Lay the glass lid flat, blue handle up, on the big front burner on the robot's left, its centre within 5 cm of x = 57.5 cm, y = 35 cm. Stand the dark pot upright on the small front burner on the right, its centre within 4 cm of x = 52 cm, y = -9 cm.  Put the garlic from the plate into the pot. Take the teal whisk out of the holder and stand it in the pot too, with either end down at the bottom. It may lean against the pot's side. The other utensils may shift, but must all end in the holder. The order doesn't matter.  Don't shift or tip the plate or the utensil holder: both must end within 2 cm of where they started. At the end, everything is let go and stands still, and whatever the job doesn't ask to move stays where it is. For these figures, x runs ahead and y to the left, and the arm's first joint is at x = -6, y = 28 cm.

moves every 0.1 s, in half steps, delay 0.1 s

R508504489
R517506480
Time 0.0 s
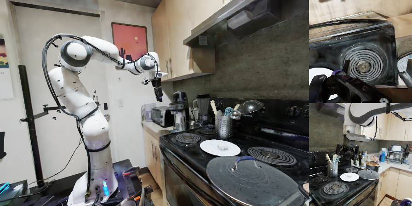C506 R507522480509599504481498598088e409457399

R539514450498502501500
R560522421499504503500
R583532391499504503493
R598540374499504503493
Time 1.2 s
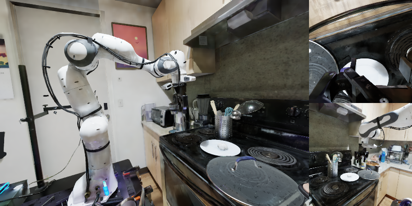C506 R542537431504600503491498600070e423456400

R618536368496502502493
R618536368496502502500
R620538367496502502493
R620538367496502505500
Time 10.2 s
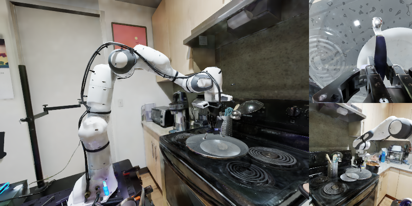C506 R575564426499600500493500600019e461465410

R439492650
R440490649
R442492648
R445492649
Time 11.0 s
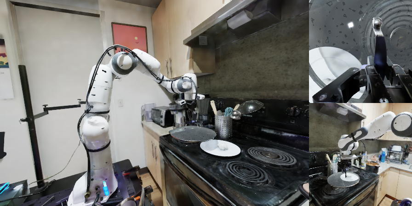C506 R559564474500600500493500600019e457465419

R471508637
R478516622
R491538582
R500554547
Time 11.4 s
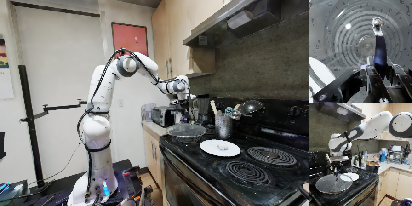C506 R553565494500600500493500600019e459467425

R508566520
R511568503
R507556501
R504544498
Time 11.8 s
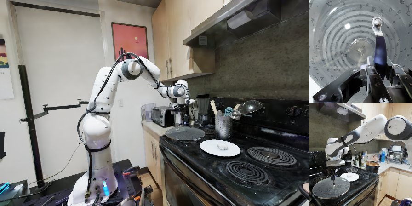C506 R554575496500600499493501600019e462470428

R501532497
R500524496
R499514494
R499508494
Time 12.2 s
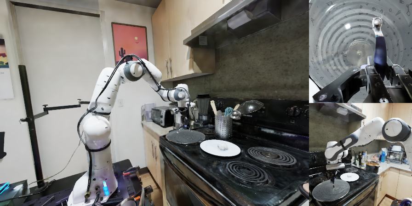C506 R554580497500600500493500600019e464471429

R496506493
R496506493
R496504493500504500530
R496504493500504500530
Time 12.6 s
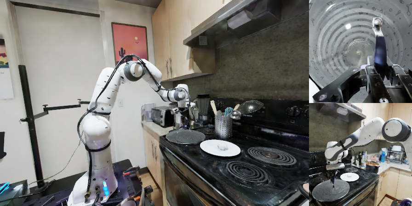C506 R554580497500600500493500600019e464471429

R496504493500504500530
R492508493499502503521
R488512495499500503512
R486514496
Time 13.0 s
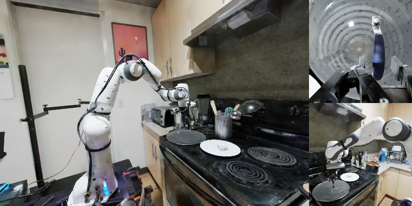C506 R555578496501600500495500600047e464471429

R489512497
R495506498
hold
hold
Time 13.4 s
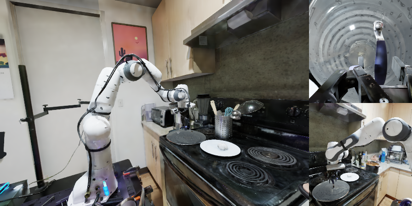C506 R554580496500600500495500600049e464471429

hold
R501486502
R501472502
R504434491
R508400480
R525402432500494500500
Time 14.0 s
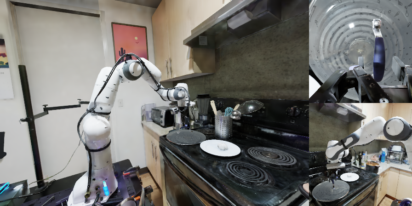C506 R555575495502600501495500600049e462469426

R542416390501486497500
R554448354501480497500
R556476332501478497500
R555492329501476497500
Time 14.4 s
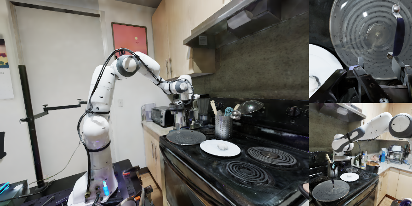C506 R562564481505600501492499600049e459466421

R555496338503474496500
R557496346505474493500
R557494350507474492500
R558492352508476494500
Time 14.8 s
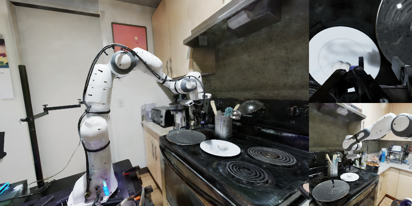C506 R572563454508600500482501598049e458464414

R558492352508476494500
R562490352508476494500
R566490355509474491500
R570490355509474491500
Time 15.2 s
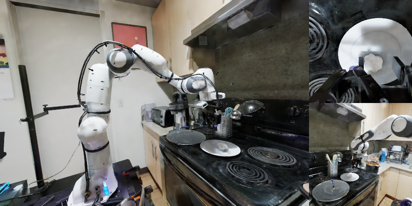C506 R581562425512599503472501596049e460464407

R578490355509474491500
R585494356507474492500
R592498357507474492500
R594500356507474492500
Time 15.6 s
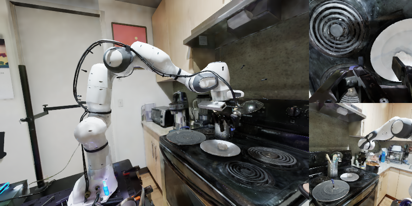C506 R590559401517598506463500593049e463466402

R595502355507474492500
R594504353507470492500
R594504353509466491500
R595512355508472494500
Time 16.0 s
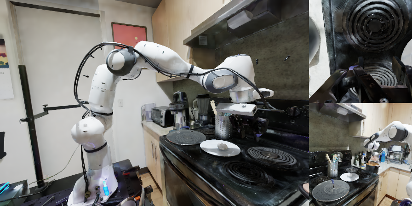C506 R600559376521597509453502588049e471472394

R595520355507480496500
R594532369504486500500
R592540384504488500500
R579538418504488500500
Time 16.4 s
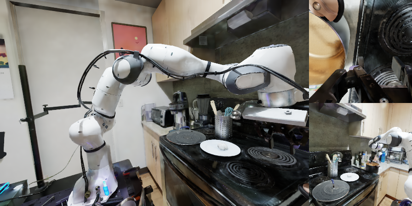C506 R609561353522597511450502587049e481482386

R567534447506488499500
R551522480506488499500
R539512502506490499500
R528504515504490500500
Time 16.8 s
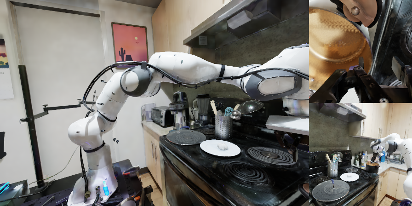C506 R614565344522597511450502586049e488492381

R521502518504490500500
R516504518504490500500
R514506518504490500500
R514506513504492498500
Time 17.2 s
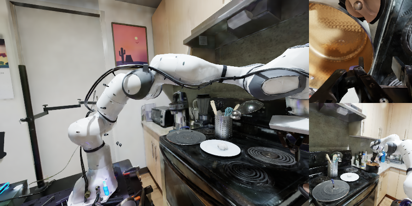C506 R615565345521597512448501586049e489494380

R514500509502494499500
R509496504
R505492502
R502494499
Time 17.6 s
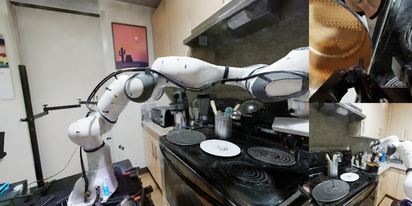C506 R617566346521597515446499584049e491497380

hold
R496500497
R495502498
R495502498
R496502500
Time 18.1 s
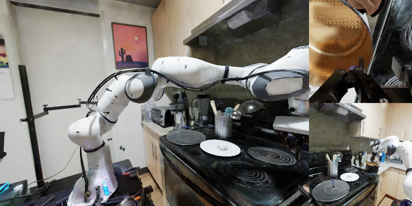C506 R617565346521597514445500584049e491497380

R496502500
R496502500
R496502500
hold
hold
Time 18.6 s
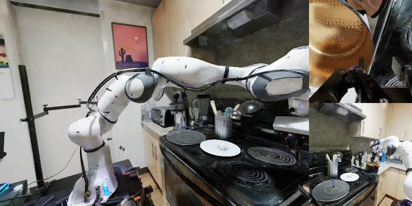C506 R617566346521597514446500584049e491497380

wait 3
R498496501
R504510503
R506526503
R514556506
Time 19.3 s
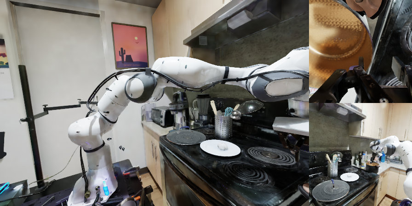C506 R617567346520597514446499584049e491498380

R523582506
R531594507
R533598507
R532578506
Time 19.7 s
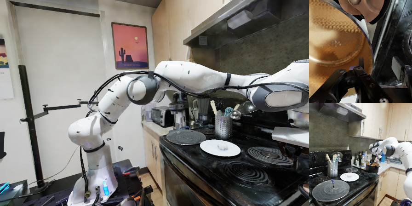C506 R618578348519597514446498584049e493500380

R530556505499500494500
R526530502499500494500
R522512500501500493500
R520504499502500495460
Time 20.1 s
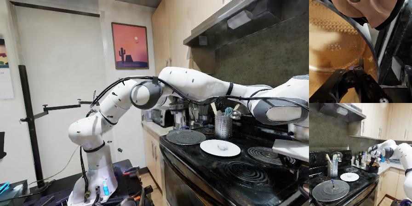C506 R619584348519597514446499584049e495504380

R518504500502500495460
R517504498500500496460
R517504498500500496464
R517504498500500496473
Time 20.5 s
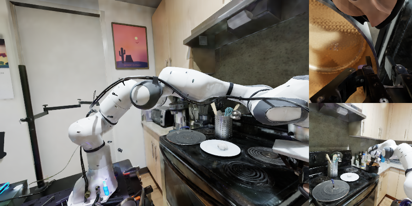C506 R620584348520597514446499584018e495504380

R514504497500500496483
R508504498501498497492
R505504497
R504504498
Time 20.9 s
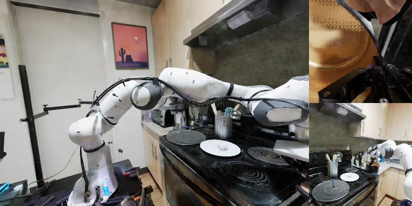C506 R621584348521597514446500584004e495505380

R504504498
R502492499496498497497
R499480498494500497497
R496460500487500493497
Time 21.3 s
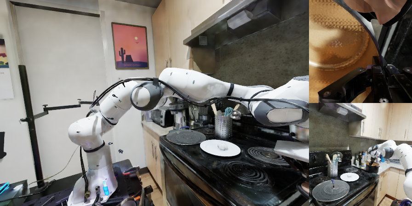C506 R621584348522597514446500584004e495505380

R492438502484500490497
R479416507483500493497
R464394510484500495497
R456366512486500496497
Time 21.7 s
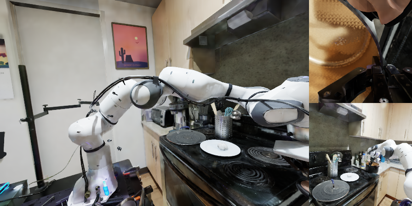C506 R622583350525596511445505584004e493501382

R449344511488502495497
R450354508489504497497
R449372506490504498497
R454404502491504500497
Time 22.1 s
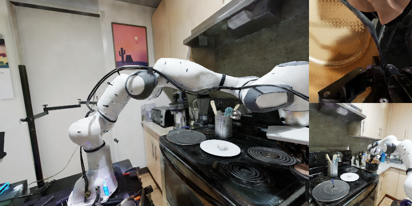C506 R620571352527596510444507583004e490494383

R461430498492506502497
R466444495492506502497
R471448493492506502497
R476446492491506500497
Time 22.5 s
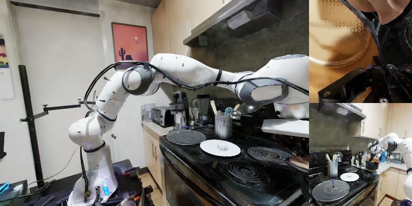C506 R618568353527596510444507583004e487489385

R477440492491506500497
R481438494492506497497
R486444496494504497497
R493456499
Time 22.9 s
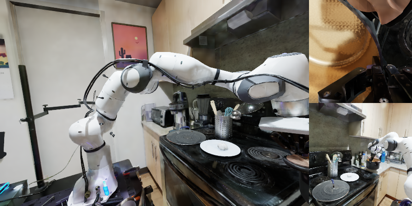C506 R616565352526596507446509583004e486487386

R497472499
R502492499
R504506498
R506512499
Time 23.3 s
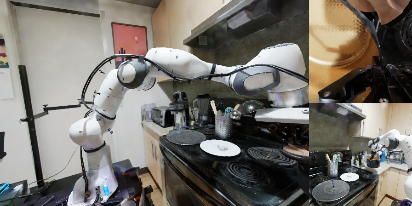C506 R614560352527596505446510584004e483484387

R508508498
R512504498
R514500497
R514500497
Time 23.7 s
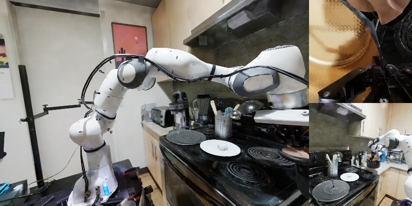C506 R613561352526596506446510584004e483484387

R514500497
R512500498
R512500496
R508500498
R506500499
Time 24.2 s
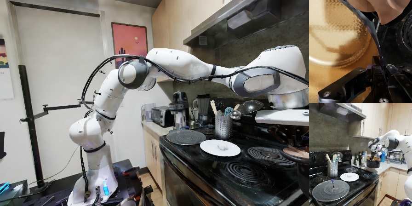C506 R615561352527596505446511584004e484484387

hold
hold
hold
hold
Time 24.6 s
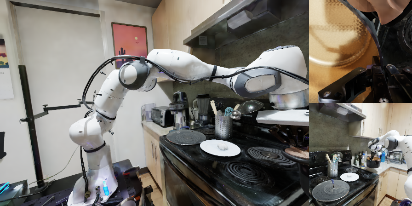C506 R616561352527596505446511584004e484485387

hold
R496500500
R496500500
R496500500
R496500500
R489500513
R481500524
R460500557
R439498586
R418494615
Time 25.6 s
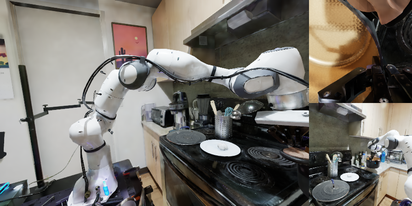C506 R615562356527596505446511583004e482482389

R401488634
R387486638
R379488636
R377490630
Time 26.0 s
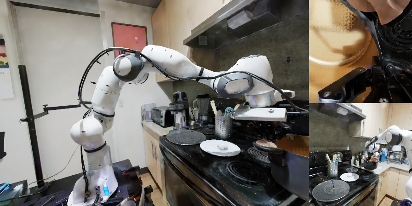C506 R606561375527596505445511583004e474473395

R376492626
R377494623
R381494621
R394500603
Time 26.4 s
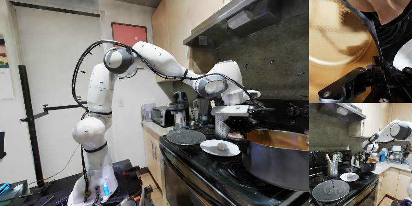C506 R593561394526596506445510583004e462465400

R406506583
R428524552
R447542528
R463546511
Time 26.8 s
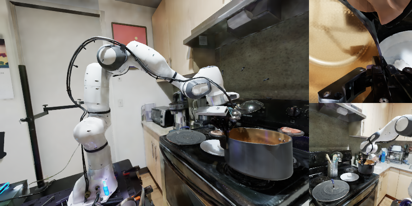C506 R584564405527596506445510583004e456462402

R472544503
R480534501
R486526503
R490516503
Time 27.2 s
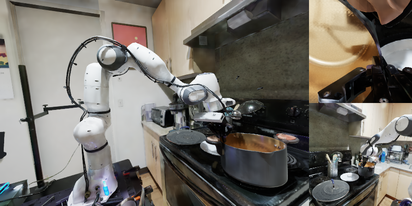C506 R582570405527596505445511583004e456462402

R491508505
R491502505
R491502505
R491502505502502499540
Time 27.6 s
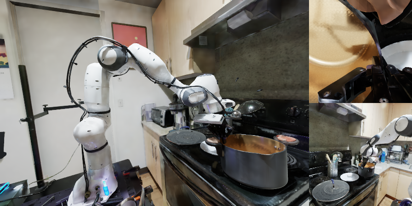C506 R582571405527596505445511583004e456462402

R491502505502502499540
R488502504500502500539
R476516506501502506529
R475524504502502508520
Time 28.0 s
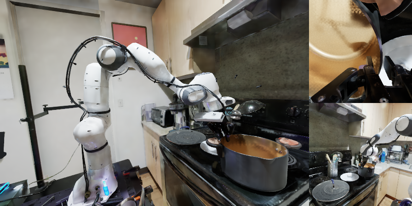C506 R584568405531595505446513583033e455462402

R476526501502502508511
R482520500501502506500
R491510500
R496504500
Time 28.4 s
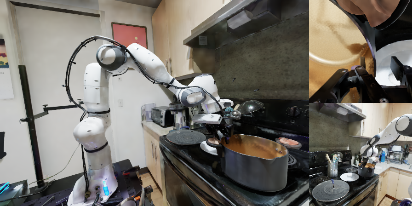C506 R581571406528596505446511584044e455462402

hold
hold
hold
hold
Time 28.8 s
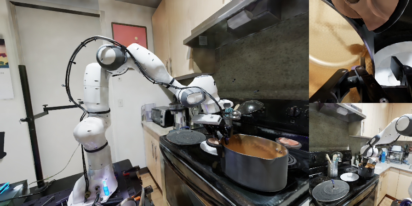C506 R580572406527596505446511584044e454461402

R502498499
R499484498
R496472497
R494436505501502502500
R490406512500504504500
R517408550499516514506
R543424586499528523506
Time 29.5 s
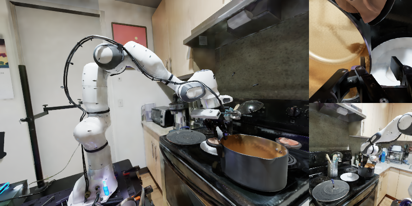C506 R579564407525597506448509585044e452461403

R575462621497534529523
R599500638496536531519
R613546633494536532534
R618576621495538534527
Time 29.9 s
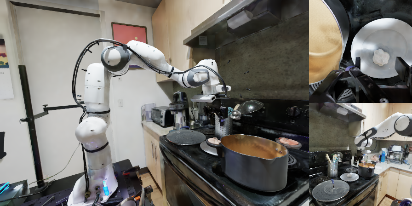C506 R583553424512599503461502592063e459464406

R603608588494528523518
R588628560496516514508
R563614530497508506500
R542588512
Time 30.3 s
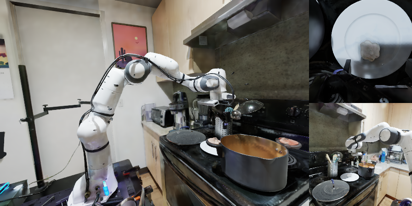C506 R594569439499600501474499597085e478477413

R533548503
R528522501
R525512500499500494500
R522510500
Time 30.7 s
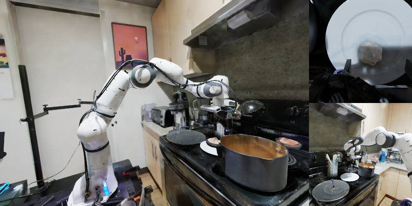C506 R596573440498600500475499597084e482482415

R520514499
R520514499
R518516500
R513514500
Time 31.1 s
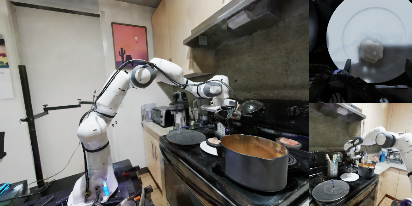C506 R597574439499600500475500597084e482482415

R510508502
R505502502
hold
hold
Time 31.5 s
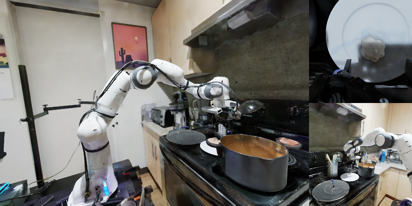C506 R598575440500600499475501597084e483483415

hold
R496500497
R496500497
R496500497
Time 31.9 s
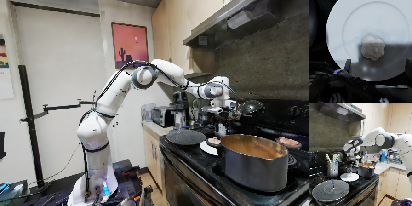C506 R599575440500600500475500597084e484483415

R496500500
R496500500
R496500500
R496500500
R496500497
R497510499
R497520499
R500546500
R503570501
R505586502
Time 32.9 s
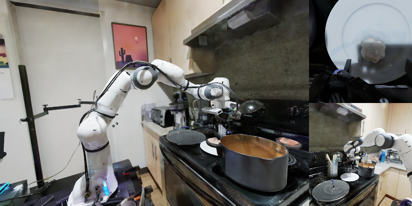C506 R598579440499600499475500597084e485484415

R507592501
R507580501
R504566500
R504546500
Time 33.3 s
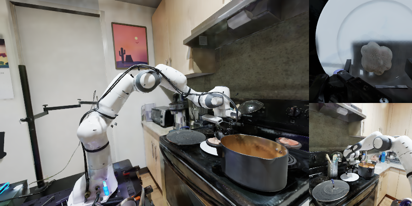C506 R598592440499600499475500597084e487488416

R504534500
R504518500
R504510500
R504504500501500497460
